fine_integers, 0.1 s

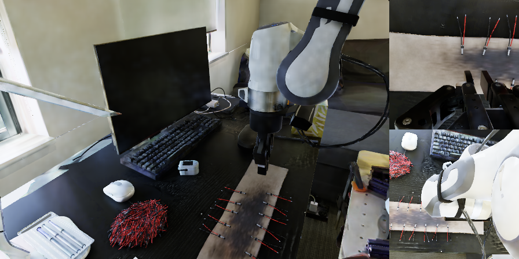R 338 35 96, -2 0 -100, -14 99 1, 16. Camera 158 611 497, 50 -75 -44, -84 -54 -5
33774,3496,9636,2122,-31159,-96,1628

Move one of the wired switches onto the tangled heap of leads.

33794,2922,8543,2377,-31262,-33,1719
